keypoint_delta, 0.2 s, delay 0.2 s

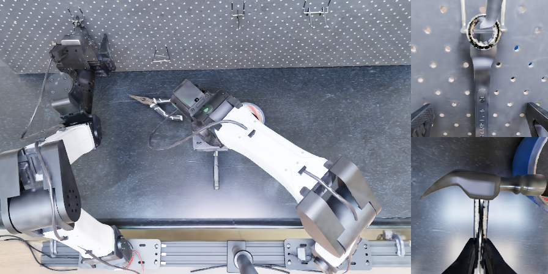R -21 795 207, -3 100 7, 100 3 2, 9. L -323 709 440, 0 6 100, 100 -1 0, 84. Camera 872, -5 96 26, 100 6 0

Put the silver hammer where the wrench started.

R466553503520502481502500479 L500500500504500500495500500
